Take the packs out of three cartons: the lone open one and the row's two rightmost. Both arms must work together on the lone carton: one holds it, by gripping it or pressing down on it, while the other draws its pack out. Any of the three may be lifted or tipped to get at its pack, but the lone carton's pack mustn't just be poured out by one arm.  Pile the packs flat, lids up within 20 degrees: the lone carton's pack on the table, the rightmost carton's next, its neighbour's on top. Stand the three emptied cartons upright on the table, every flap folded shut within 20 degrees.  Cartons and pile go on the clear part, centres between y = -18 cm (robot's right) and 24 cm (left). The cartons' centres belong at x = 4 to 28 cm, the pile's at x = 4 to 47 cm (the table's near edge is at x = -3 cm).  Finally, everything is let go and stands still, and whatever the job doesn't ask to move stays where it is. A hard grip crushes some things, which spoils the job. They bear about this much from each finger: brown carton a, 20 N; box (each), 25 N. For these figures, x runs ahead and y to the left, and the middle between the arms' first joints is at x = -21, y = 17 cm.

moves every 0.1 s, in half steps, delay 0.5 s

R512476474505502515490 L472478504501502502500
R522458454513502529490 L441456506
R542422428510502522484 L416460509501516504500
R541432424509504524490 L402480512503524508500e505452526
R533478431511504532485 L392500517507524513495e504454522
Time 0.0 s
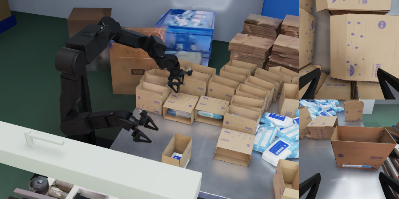C534 R505777577585542469467498406097e396785601 L542776687527596491468500405099e507730761

R534502435514504533491 L395496522510526509495
R530514430515504535486 L397496515504526511495
R533514431514504533491 L392502519505524513500
R532518429515504535486e553440424 L391504522505522513500e509474501
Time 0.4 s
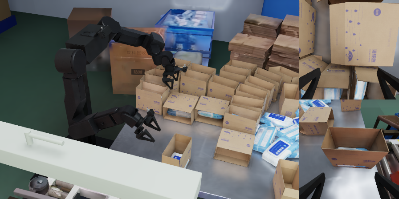C534 R511766565574561472465499406076e410781591 L527772690521597491461500408098e507726764

R532522434515502537491e534410388 L385508522508524516500e516472490
R528522429512502540486 L433494513505520507500
R522522424508502542491 L473494501499508503500
R512520449502502529495 L492498501e507486495
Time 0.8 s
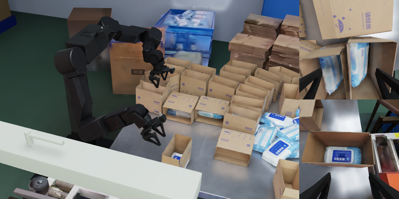C534 R517766552557579478462501407057e423770575 L508772693513599493448501415092e508721766

R502518482500502513500e510470480 L496498499e507486495
R498522511 L497494499
R496522514502498506500 L497496497
R497516510 L494500500
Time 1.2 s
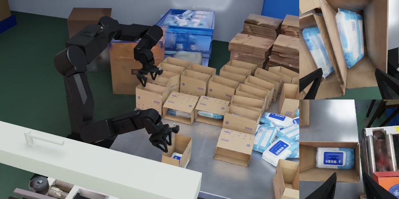C534 R522767541540590485461502408040e429757560 L498773696509600495440501420092e509718766

R497514510 L496500499
R498512507
R498510505
R499506503
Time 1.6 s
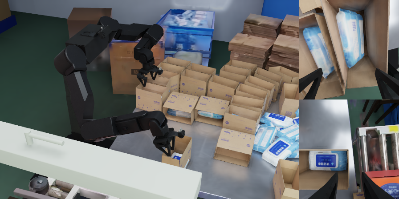C534 R523767537536592484460500408040e431748553 L497772696508600495441501419092e510717765

R498504501
hold
hold
hold
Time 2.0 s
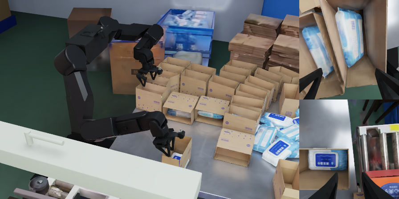C534 R523768538535592484460500408040e431749553 L497772696508600495441501420092e510717765

hold
hold
R508530497500498500500 L502524495
R513560495500496500500 L503548490
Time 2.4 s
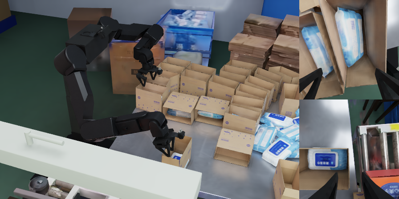C534 R523768538535592484460500408040e431749554 L497772696508600495440501420092e510717765

R513580495503498503495 L501568496
R519580500503500503495e512498504 L508570497e497528491
R523562498503500501491e517490500 L511568500e495522493
R516548490498500505491 L513566502
R513520489500502500491 L502546489
R515500499499500498491 L493524479
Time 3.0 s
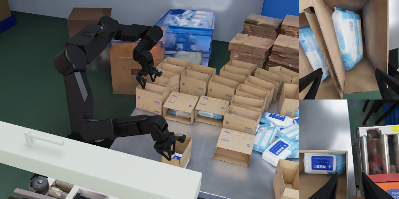C534 R525777536536592484461499408038e431749554 L496779694508599493440500420092e509720765

R510498505499498498491 L493506462500502500505
R508498506500498500491 L493502462500502500505
R508498506500500500492e506488492 L495502462501502497506
R508498506500500500494e505486490 L492504460
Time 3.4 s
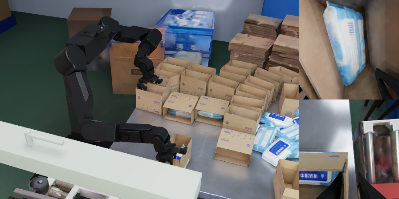C534 R526788535534593485461500408025e432750555 L497790694507600495441500419092e508726763

R487502528498480501495 L497504473
R472496552497466499495 L504504488
R461498575499458498500 L506466500
R466498589499454498500 L503426503
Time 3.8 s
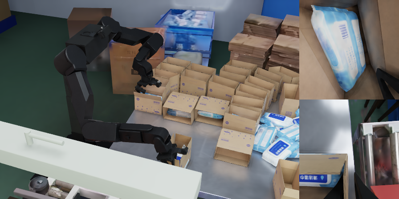C534 R528788537535593486462501408008e432749554 L494790687507600495441500419098e511729755

R466498591500454500500 L504398492494504494500
R465498591500454500500e467484478 L497398491492506494500
R463498587499456498506e470478477 L489430476481510494500e512460498
R460498584496454499500 L491452457465516491500e491500522
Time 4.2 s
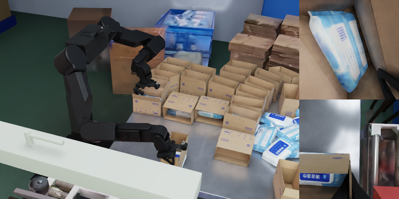C534 R524787546538592493482500402002e428748552 L493787686505600497442501418099e515726750

R461498588500454500500 L486468450457516494500
R463498592500454500500 L486476456456512496500
R461498588500456500500 L491478457456512495500
R459498589500454500500e497478484 L493478456457510494500
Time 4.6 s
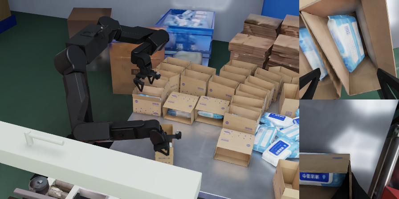C534 R519787561538592504512499401002e423748550 L493770683510599487438496421099e516720751

R458498589500454500500e500474483 L495478457457510494500
R456498586499454503500 L493478456457512494500e440554547
R472498559501472502500 L501482461460508495500e441548544
R487498528500488500500 L506486457459506493500
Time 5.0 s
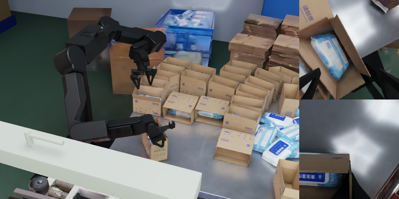C534 R513787577535592515541499409002e420746548 L490765671511589455428476435099e510727758

R494496513500496500529 L511490458462506494500
R493496511500496500529e504478488 L509494459462508494500
R495494510502496499520e505474485 L504502458465504491500
R490500508 L498512458469498490500
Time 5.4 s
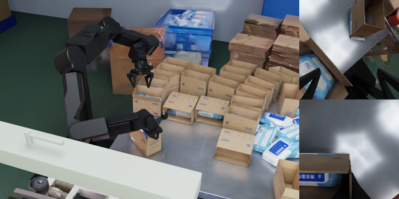C534 R508788588531593522560499420002e420744547 L486759662507571430420462453099e501736766

R483460495500500500506 L476522451469496484500
R474422486499500498505 L453532445471496483500
R468402475498498494508 L434548445478490485500
R473394471499498492506e467420456 L429554445477484478500
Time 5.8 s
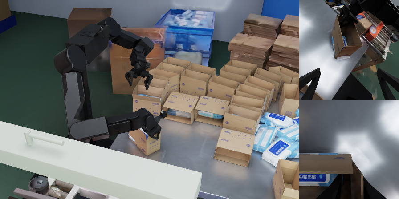C534 R507788589530593522561499421029e420743546 L485753652504545411414456473099e494743768

R454410472500492483510e439414454 L415560441478484480500
R426430465499486479508 L416570443483480481500e396600429
R394460466501482480512 L432576452491478482500e397582437
R389468468503482478509 L444586461500476487500
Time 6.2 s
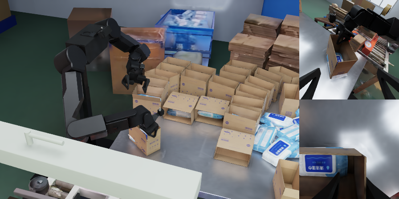C534 R501780587527594523561502421036e416736542 L480754642517520403408467477099e486756762

R385466463501482478512 L469588477511470488500
R388464459498482477508 L481594488519468493500
R429480474496490489505 L490596497525466499500
R467494491 L500598506532464501500
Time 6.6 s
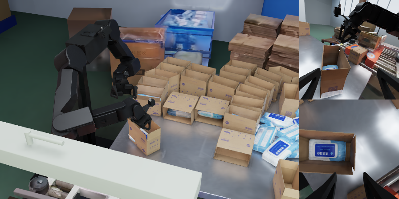C534 R487764580540587529568493427050e398717535 L464762632535496407408480466099e469774748

R505496520506498498500 L505594507530464502500
R503494516 L509590507528464501500
R503494509 L523574488521476499500
R501494510 L530560470513490500500
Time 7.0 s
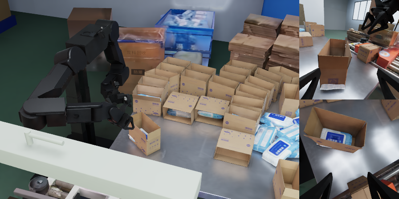C534 R469760572546583531573484434059e380701534 L463777631558504418419490442099e453783740

R501494508 L528534477508496499500
R502496506 L520514491505498496500
R501498502 L506506498
L504508499
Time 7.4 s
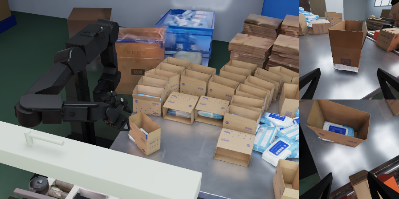C534 R470760574546583532574485434059e379698534 L465791631572516433432498426099e444785734

L504506499
L504506499
L504504499
hold
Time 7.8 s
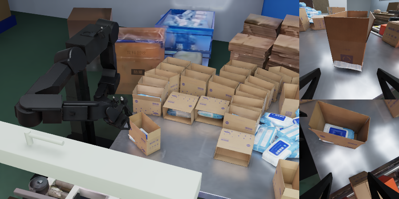C534 R470759574547582533574484434059e379698534 L468793629573517434433499426099e444786731

hold
hold
hold
hold
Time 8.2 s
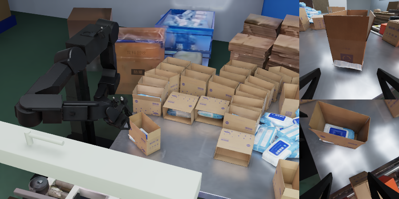C534 R470759574546582533574485434059e379698534 L468794629573518434433500426099e444786731

hold
L513500495
L524500489
L533500486500502500500
L531504487
L527510486
L519516483
L518520474
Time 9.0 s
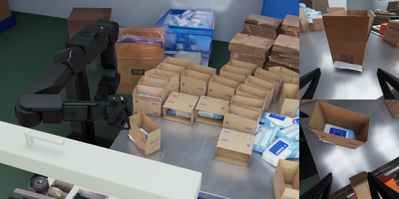C534 R470759575546582533574485434059e379698534 L470794628573516434433501426099e446786730

L521520469
L530518483
L533516497
L528512501
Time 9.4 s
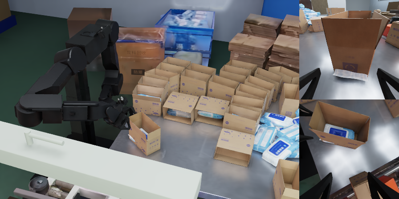C534 R470759575546582533574485434059e379698534 L476795624572517433432501427099e450786727

L521508494503502501500
L521508482501514502500
L527504474500524500500
L532502482503528497500
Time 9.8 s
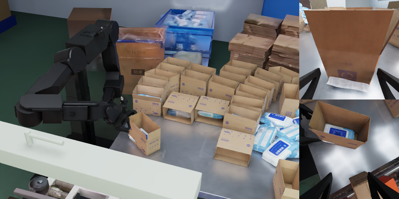C534 R470759575546582533574485434059e379698534 L481797620572516433432500427099e453786724

L529506487504532499500
L518506498502518499495
L510502505501504497495
L496508506501500502491
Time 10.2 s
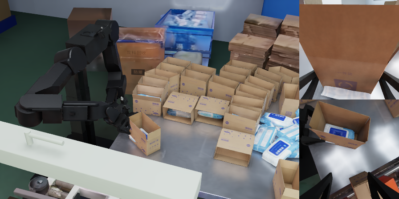C534 R470759575546582533574485434059e379698534 L483797614565516426425499434099e458784724

L493510505501500502491
L480480526503502501491
L467454546505502502491
L456426560500504500495
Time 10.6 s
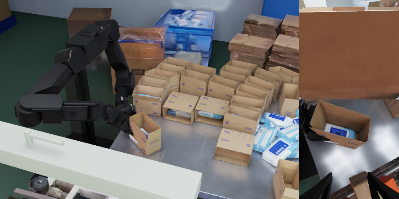C534 R470759575546582533574485434060e379698534 L488797612554516417416501445094e468781726

L449408554494506500495
L450394545492508501495
L452392545492508501505
R505494509492492488500 L468396554499514498500
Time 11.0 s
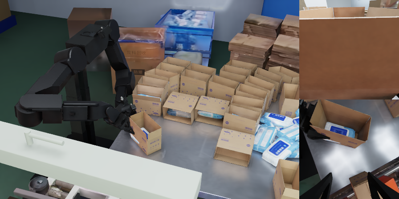C534 R470759575546582533574485434060e379698534 L486795618555521419417504445088e468780730

R512490517486486478500 L482402562508520497500
R511488524482482474508 L510398571517530490500
R509486526482480474508 L532386571522538486500e631382574
R509486526482480474508 L548388568528540484500e641354573
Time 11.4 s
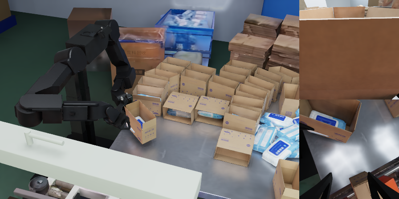C534 R470759575546582533574485434060e379698534 L480782626553523418416506447088e471777739

R509488526482482474500 L545394560529542481500
R509488526482482474506 L542410540528542484500
R509488526482482474500 L552422526529540481500
R511490532484482474506 L561440506531538480500
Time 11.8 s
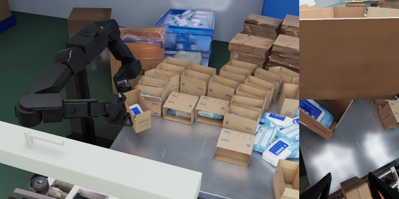C534 R474756578557576530576464446066e378698534 L480772640536539416407514467088e483764750

R513490538485480476505 L569458492533536480500
R517492549485480476506 L579474483536534481500
R523488551485482471505 L576478475537534485500
R526488567488480472500 L570482471538536487500
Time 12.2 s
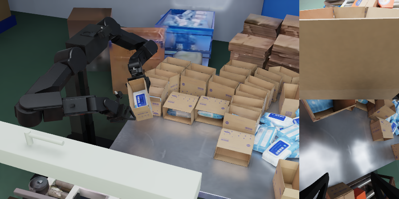C534 R477753582569567527572440464073e379699534 L488757649511562423404527508088e506733759

R524494572485480476500 L571482473538534487500
R533490586486480473500 L576484475540532486500
R537486591485480471500 L575482473540534486500
R539486599487480471500e578612527 L573484474540534488500
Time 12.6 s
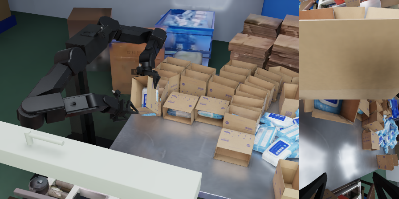C534 R481750590577557528562424481079e383707534 L500753648498581442415529544088e517713751

R538488601488480472500e587608535 L573484472540532486500
R541486602488480472500 L573484474540532486500
R542486600486480473500 L572482474540532488500
R526492561492488484500 L551486482523514492500
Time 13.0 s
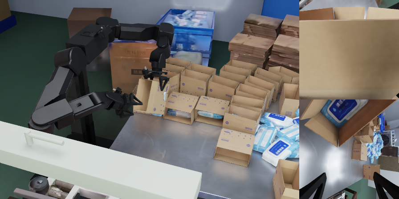C534 R487750603582548531551414497080e391722536 L509751645493594466432520571088e524699736

R507500525 L528490488505498496500
R501506491 L509498507
R501506491 L505500507
R501504491 L504500505
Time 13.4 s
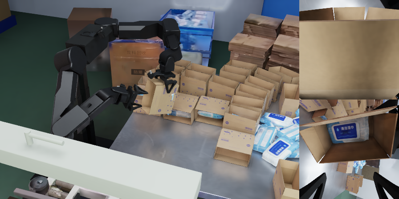C534 R495747624585534539532406513080e407739542 L522748640496600498458500591088e526685715

R502504493 L501500504
R502504493
R501502496
R501502496
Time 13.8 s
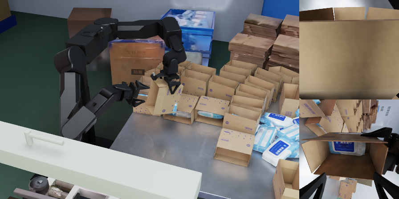C534 R496747626585533541530406514080e412743544 L524748639497600499458500591088e525681708

hold
hold
hold
R532510512
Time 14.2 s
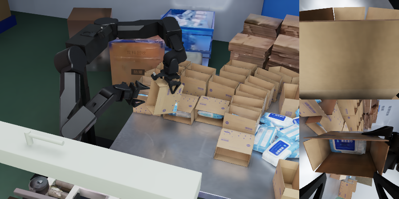C534 R495747626585534540531406514080e412742544 L524748640497600499457500590088e525681709

R560518525501500497500
R578522540 L500500500501500497500
R575524539506500498500 L498500501502500495500
R565520528506500492500 L496500499506500492500e493472487
R552524522507502491500 L492500501508502487500e491462482
R531524515509502488500 L494494500511506477500
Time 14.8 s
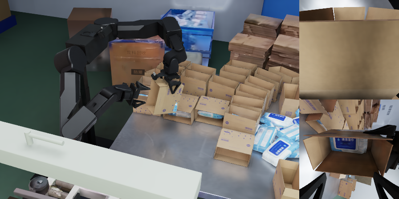C534 R500749627586533539529406516080e415744546 L524748640497600499457500590088e525681709

R517524513512500485500 L487492492511506477500
R501534508511498488500 L480498492513508476500
R497534503511500488500 L482498496515506476500e479446454
R498528501510500486500 L482498496513506476500e474442452
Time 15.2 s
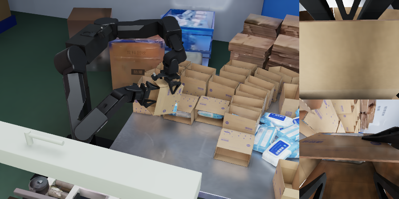C534 R513750632589523540520403512080e423751553 L525748640502600502454500589088e524678707

R498530501510500486500 L489494498516508473500
R500534500510502486500 L488496496514506474500
R499534498510502486500 L486502496515504476500
R501534504512500487500 L483502500513506478500e468456446
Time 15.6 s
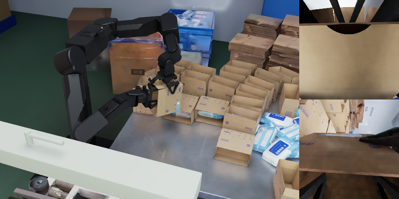C534 R514751634590506542505400505080e420755555 L523748639516598508454500589088e522672702

R504530505512500485500 L487500498513506476500e463452443
R506526504506502494500 L496492501512506481500
R505524502 L496496501506504492500
R503508503 L499500504
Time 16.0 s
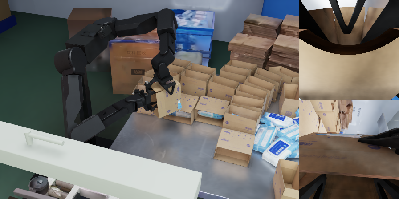C534 R513754633590490543490401498080e415760558 L521749638531594515454501589088e518664693

R501506504 L499498504
R502500506 L499498504
R502500506 L499498504
R502500506
